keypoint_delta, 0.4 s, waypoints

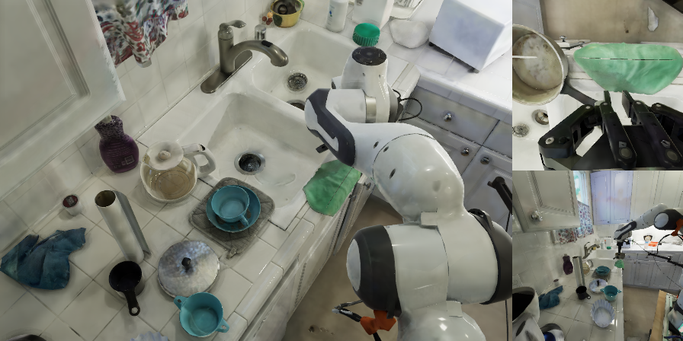R 232 892 723, 2 99 11, -54 10 -83, 19. Camera 1215, 0 81 59, 100 0 0

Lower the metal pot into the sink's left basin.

R577533568504498500516499504
